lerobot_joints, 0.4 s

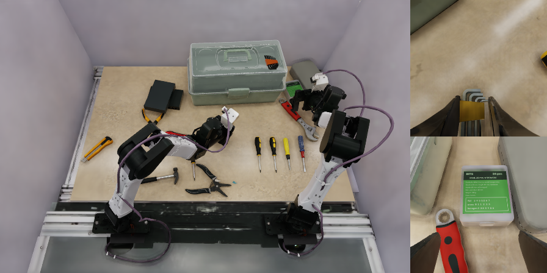R joints -19 120 68 27 -29 -14, 528 -423 78, 90 20 -38, 21 -98 0, 92. L joints -48 121 62 35 -6 -2, 373 -87 50, 68 -60 -42, -66 -75 0, 35. Camera -159 14 975, 48 -1 -88, 0 -100 1
{"right_j1.pos": -18.7, "right_j2.pos": 120.1, "right_j3.pos": 67.6, "right_j4.pos": 26.7, "right_j5.pos": -29.4, "right_j6.pos": -14.4, "right_grip.pos": 99, "left_j1.pos": -47.9, "left_j2.pos": 120.7, "left_j3.pos": 62.3, "left_j4.pos": 35.5, "left_j5.pos": -6.0, "left_j6.pos": -2.4, "left_grip.pos": 38}

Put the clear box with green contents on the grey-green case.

{"right_j1.pos": -18.7, "right_j2.pos": 120.1, "right_j3.pos": 67.6, "right_j4.pos": 26.7, "right_j5.pos": -29.4, "right_j6.pos": -14.4, "right_grip.pos": 100, "left_j1.pos": -47.9, "left_j2.pos": 120.8, "left_j3.pos": 62.8, "left_j4.pos": 37.9, "left_j5.pos": -5.6, "left_j6.pos": -2.1, "left_grip.pos": 0}
